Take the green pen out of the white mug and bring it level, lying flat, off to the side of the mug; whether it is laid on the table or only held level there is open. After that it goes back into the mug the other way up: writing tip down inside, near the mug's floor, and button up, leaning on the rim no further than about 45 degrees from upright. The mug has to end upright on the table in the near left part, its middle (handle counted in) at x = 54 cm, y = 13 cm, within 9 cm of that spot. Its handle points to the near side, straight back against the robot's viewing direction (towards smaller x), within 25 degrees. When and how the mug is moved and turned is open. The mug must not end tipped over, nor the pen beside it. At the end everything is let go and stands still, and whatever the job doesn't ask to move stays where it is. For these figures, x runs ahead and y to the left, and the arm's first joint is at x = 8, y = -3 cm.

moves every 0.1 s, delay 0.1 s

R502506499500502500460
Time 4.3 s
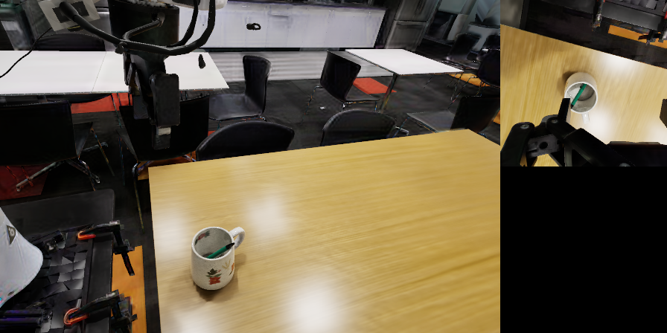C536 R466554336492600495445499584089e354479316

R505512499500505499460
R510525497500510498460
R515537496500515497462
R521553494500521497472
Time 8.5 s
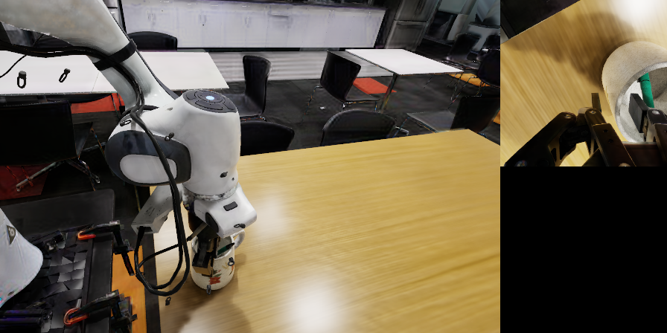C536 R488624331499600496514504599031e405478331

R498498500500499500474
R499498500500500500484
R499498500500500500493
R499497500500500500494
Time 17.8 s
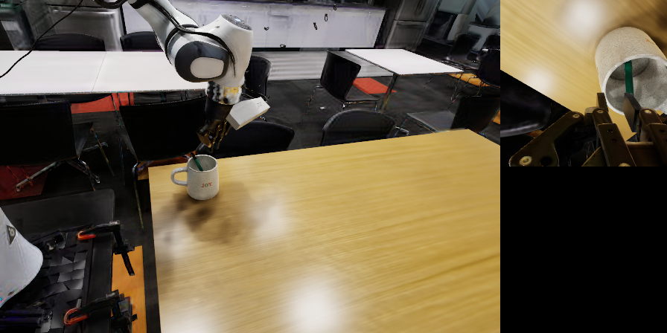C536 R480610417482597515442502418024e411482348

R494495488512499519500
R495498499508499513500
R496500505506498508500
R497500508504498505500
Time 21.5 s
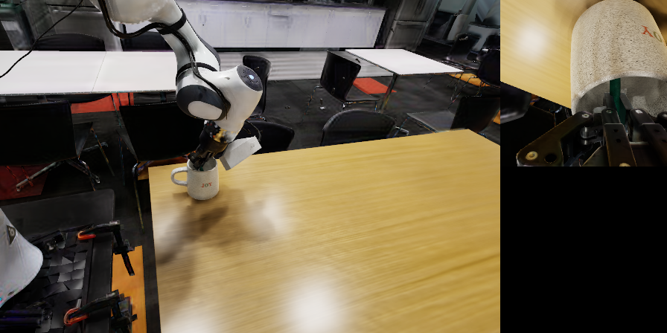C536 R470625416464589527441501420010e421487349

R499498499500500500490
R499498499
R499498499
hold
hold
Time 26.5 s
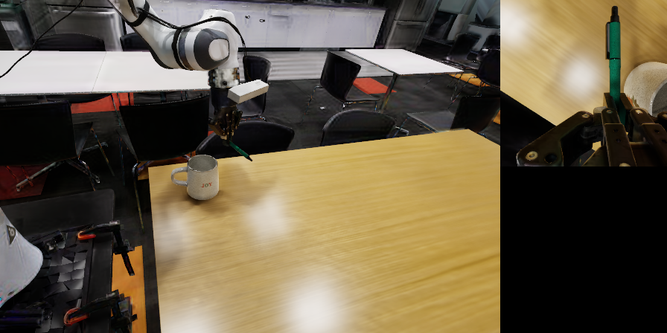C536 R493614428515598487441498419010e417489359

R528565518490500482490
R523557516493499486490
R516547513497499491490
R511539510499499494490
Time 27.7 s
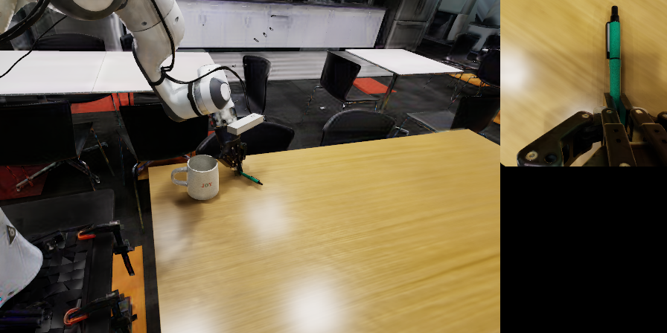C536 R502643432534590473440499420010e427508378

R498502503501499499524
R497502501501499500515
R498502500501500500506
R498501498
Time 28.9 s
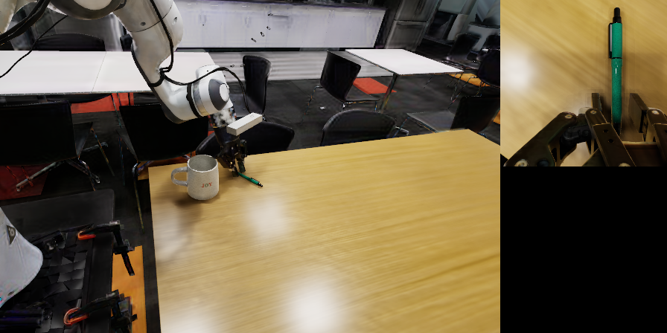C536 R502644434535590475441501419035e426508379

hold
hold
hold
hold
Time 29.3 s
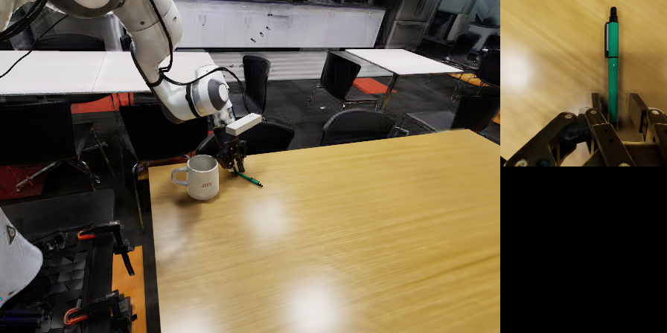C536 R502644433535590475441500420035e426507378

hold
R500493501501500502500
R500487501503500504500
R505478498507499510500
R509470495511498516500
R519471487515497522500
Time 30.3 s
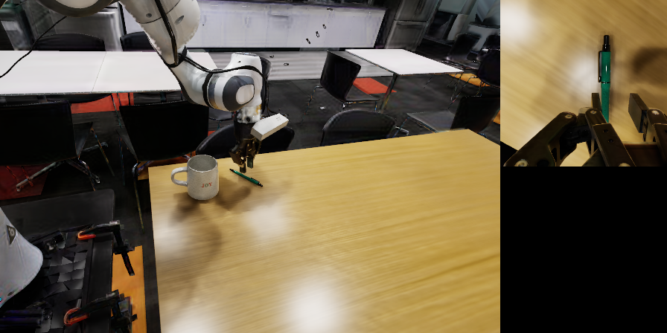C536 R509633426506600495438500422035e434503362

R528488491520496526500
R523494499517495521500
R519498505514495517500
R513501510510496512500
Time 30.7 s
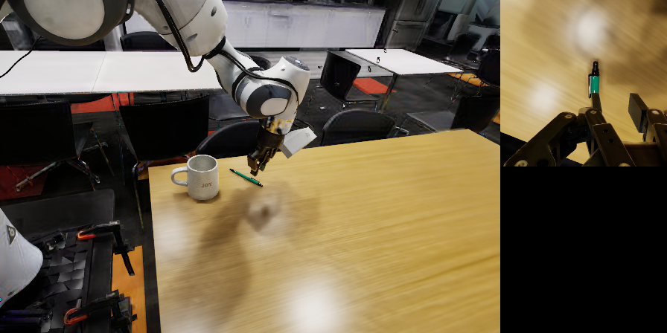C536 R516629418484598512438500422035e442506350

R508502513507496508500
R505502513505496505500
R504501511503496503500
R504500508503496503500
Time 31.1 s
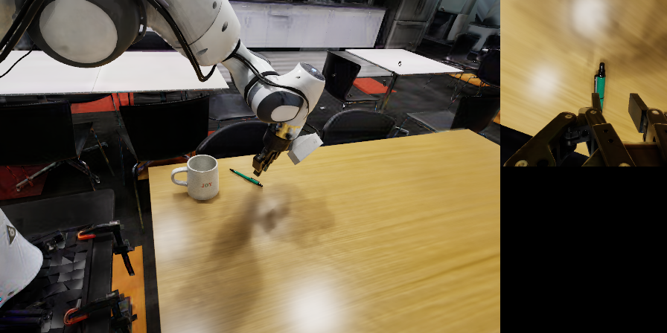C536 R517629420478596517438500421035e446510348

R504499505502496503500
R505500504502497502500
R506500503
R504500502
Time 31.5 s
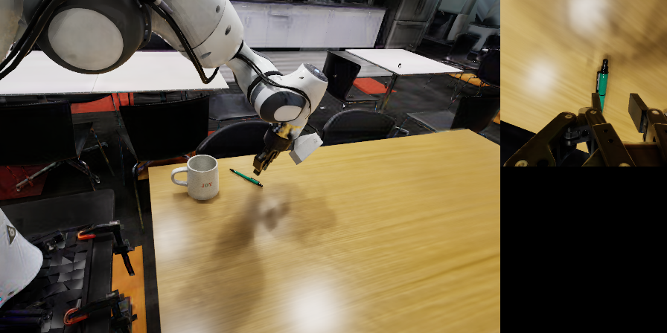C536 R517629421475595517440499420035e447512348

R502499501
hold
hold
R499499499
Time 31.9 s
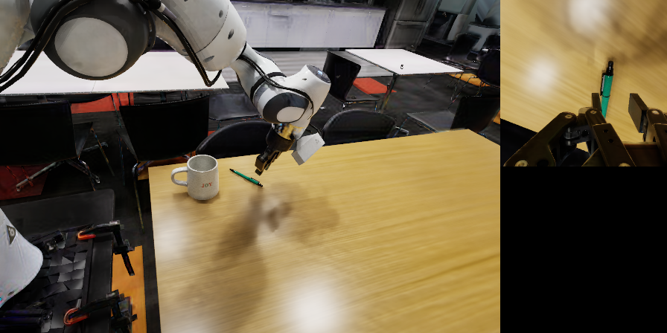C536 R519629421475595518441500419035e448513348

R499499499
R499499499
R499499499
R499499499
R499499499
R499499499
R497506499
R496513499500501500500
R493525501
R491535503500502499500
R493538505
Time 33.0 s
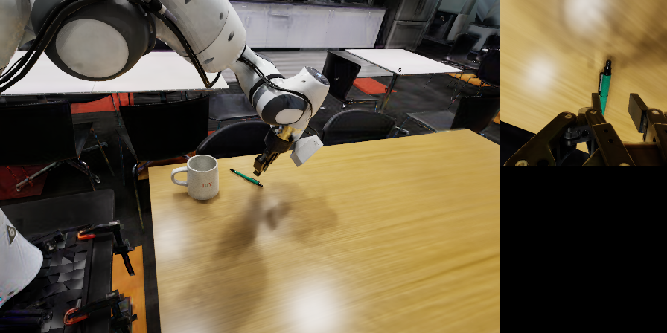C536 R517632421474595518441499419035e448514348

R494537506500502498500
R497530505500502498500
R501524504499502497500
R503516503499502497500
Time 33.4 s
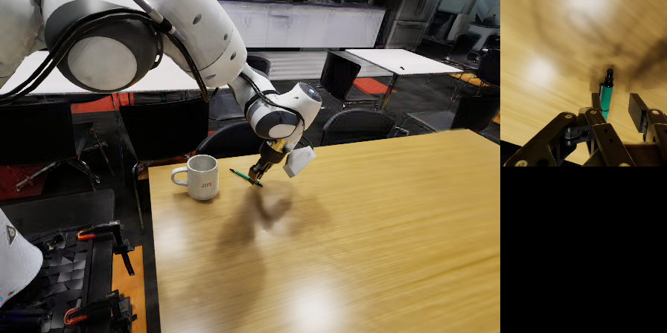C536 R514640422473594519440499420035e450517349

R504511502499501497500
R504508502499501497500
R505507502499501496500
R505507502499501496500
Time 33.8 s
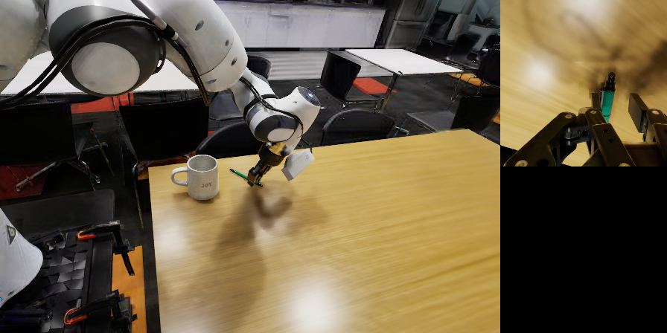C536 R514642423473594520440499420035e451518349

R505507502499501497500
R503506500498501497466
R502505500498501498466
R501503499498501499469
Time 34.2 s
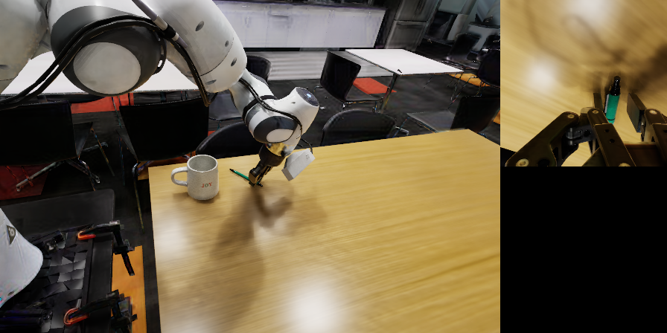C536 R515643423475595520440501420027e450518349

R500501499499501500478
R500501498499500500486
R500501498499500500486
R500501498499500500486
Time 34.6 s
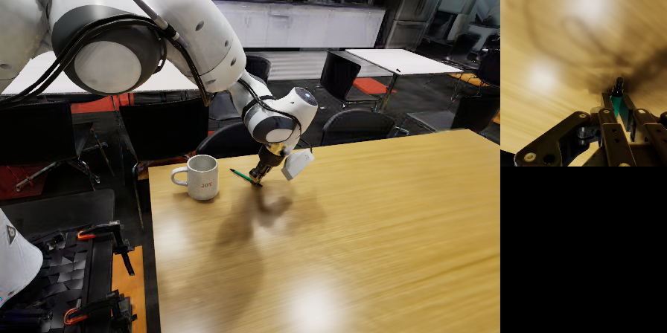C536 R515644424475595519439501421015e450518350

R500501498
R500501498
R500501498
R500501498
R500501498
R500501498
R500501498
hold
R499493498
R498485497499500499490
R495466496498500497490
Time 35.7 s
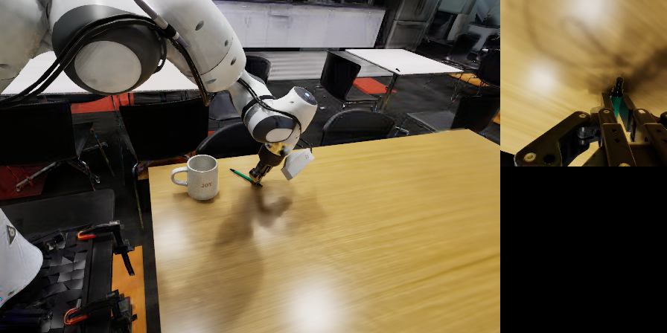C536 R515644423476595519439500421015e450518350

R492447496497500496490
R488426497496500495490
R483412496496500495490
R475407494495499495490
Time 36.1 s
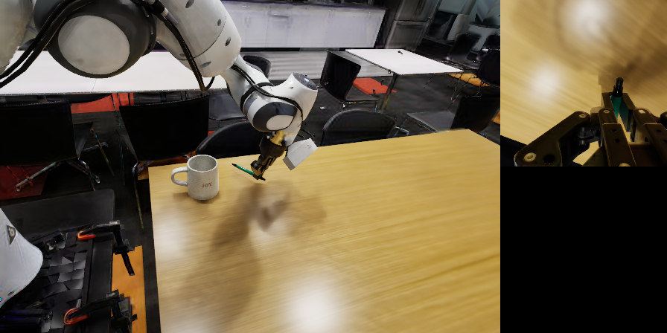C536 R516633423480597516439501421015e446511350

R469408492495499495490
R454420487494499495490
R441432482494500495490
R426451477494500495490
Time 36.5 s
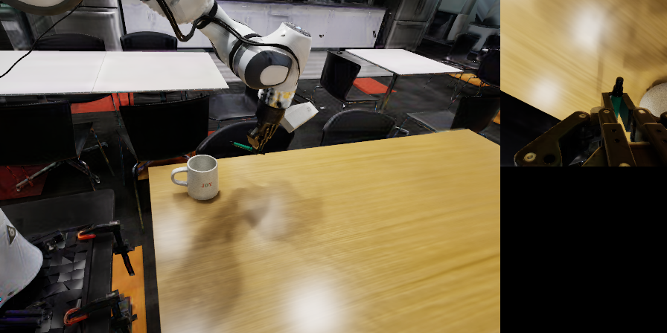C536 R512610421487598512439501421015e433496348

R416466472495500495490
R415477472496500495490
R418483472497501494490
R433487477498501495490
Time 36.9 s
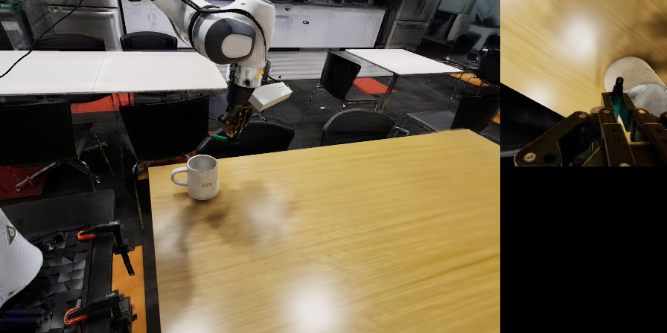C536 R492601415491600505440498420015e415483345

R447488482499501495490
R466490490501501496490
R479492496502501497490
R488494501
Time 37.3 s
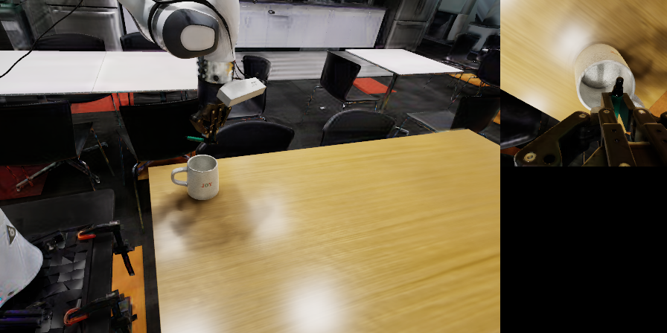C536 R479599409495600501440498420015e400477343

R492495505
R493495507
R494495507
R494495506
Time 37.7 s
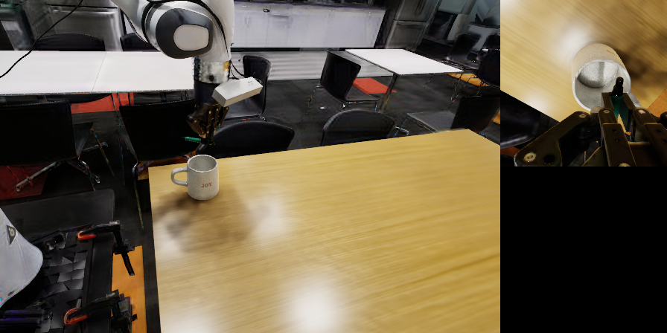C536 R478598409496600502439499421015e398477343

R496495503
R498497501
hold
hold
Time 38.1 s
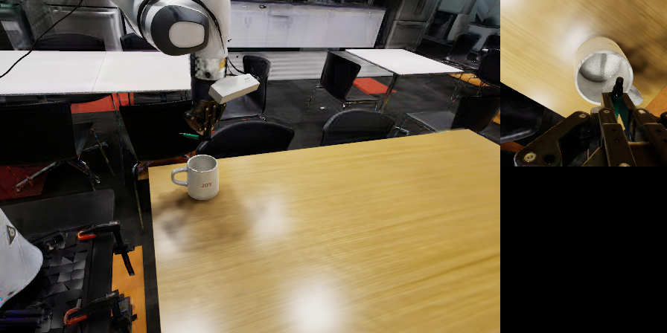C536 R476597410497600503439501421015e396476343

R501501499
hold
hold
hold
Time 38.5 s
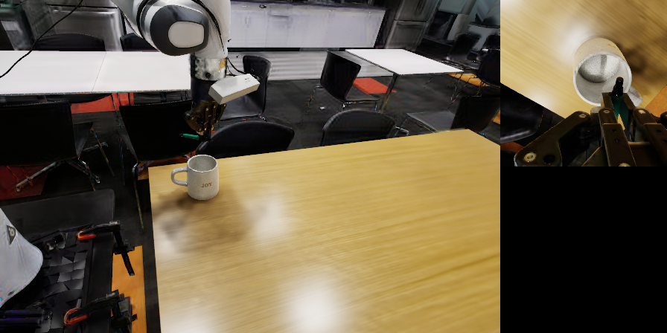C536 R476597410497600503439501421015e396476342

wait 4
R504500498497500497490
R507499496495500494490
R514498491489500486490
R518496486483501479490
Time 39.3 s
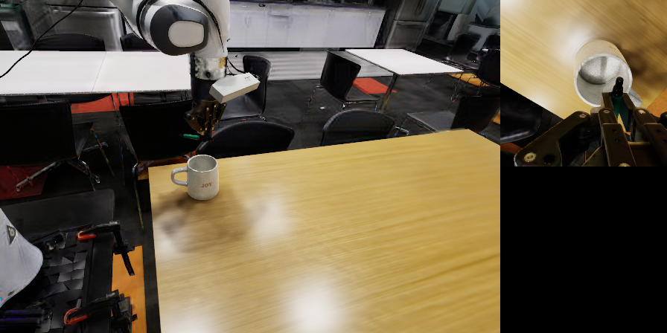C536 R477597409499600501441501420015e396476343

R521494483479502473490
R522492483478503470490
R521493484478503468490
R520495484479503468490
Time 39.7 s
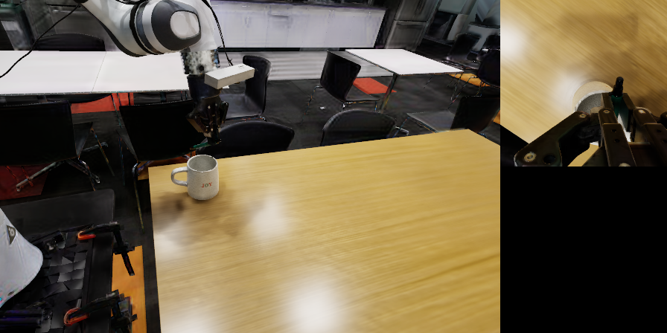C536 R484596404524595482442499419015e395476343

R509510492484503476490
R500525500490503484490
R494536507494503491490
R492542509496504493490
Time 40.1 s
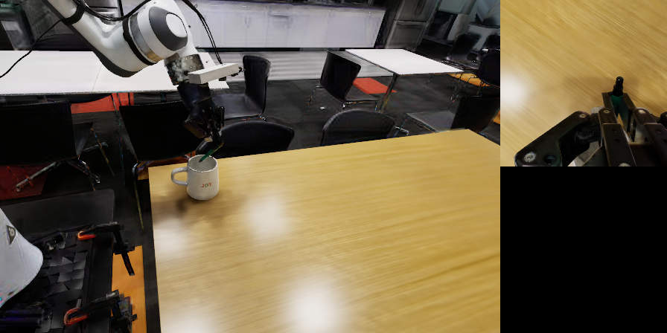C536 R485599402544584468442499418015e397477345

R491543511497504494490
R491543512497504494490
R494536512497503495490
R497528511498503495490
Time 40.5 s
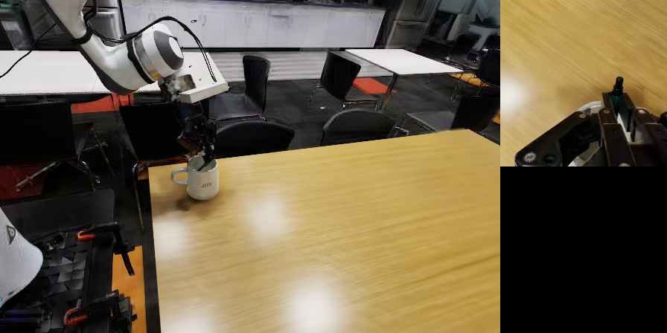C536 R480612405545583466442499419015e406480349

R502520510498503495490
R505514509499503494490
R507509507499503495490
R508505505499503495490
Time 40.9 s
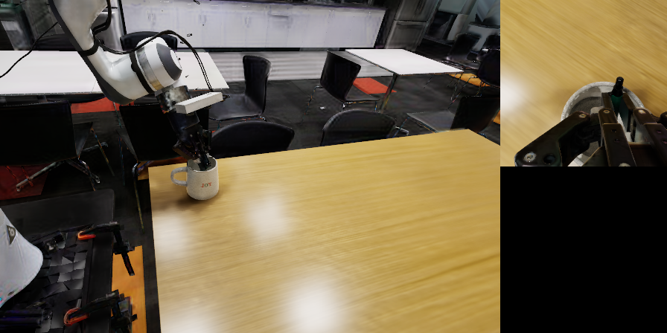C536 R477619407545582465441498419015e411483352

R509501504499502495490
R509499503499502495490
R509498503499502495514
R509498503499502495510
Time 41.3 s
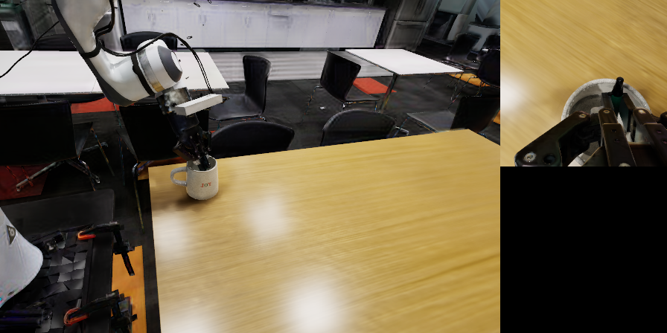C536 R477620407545582465441498419015e413484352

R508499503499502495510
R506500502499502497500
R504501501
R502501500
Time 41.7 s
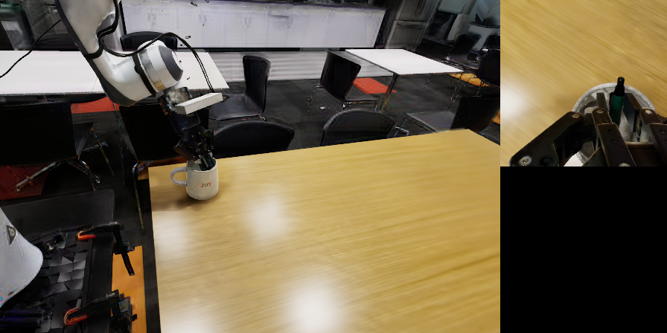C536 R479620408548580464440500420024e413484354

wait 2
R500499498
R500498499
R500498499
R500498499
R500498499
R500498499
R500498499
R497493501
R493487504
R487476508501499501500
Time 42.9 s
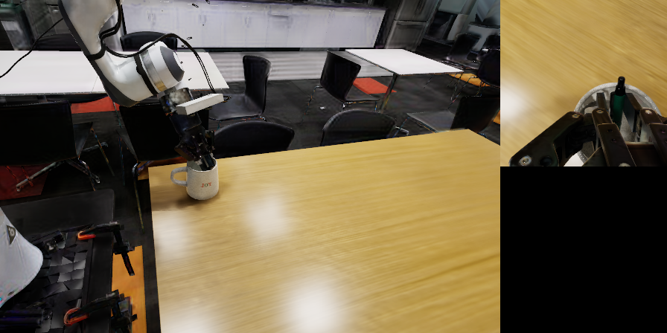C536 R479620408548580463439500421024e413485354

R481465512502500502500
R479455512505499508540
R481448508509499514540
R485448504512498517540
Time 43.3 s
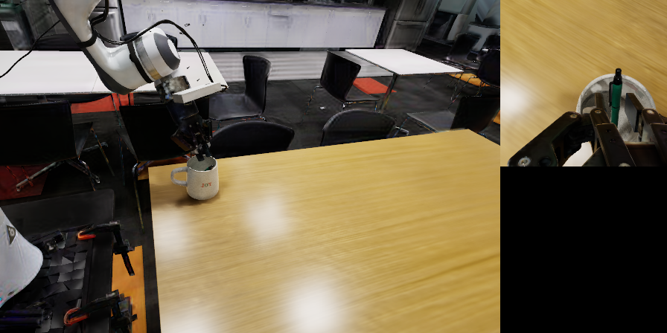C536 R476612412544583465438500422032e408482352

R491450501515497518540
R493462498513497515540
R493473497511497512535
R493487498507497507526
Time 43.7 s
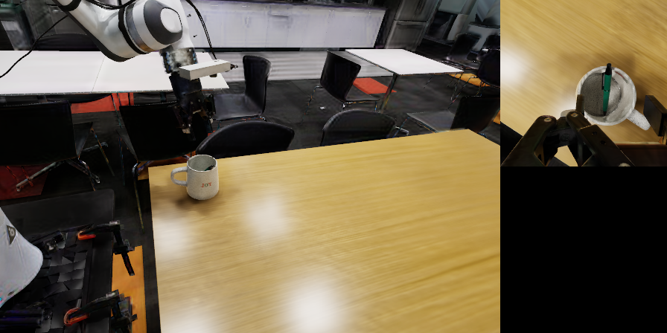C536 R474597414529592475437499422067e396477347

R494497499505497504517
R495503499503497502508
R496505499503497502500
R497504500503497502500
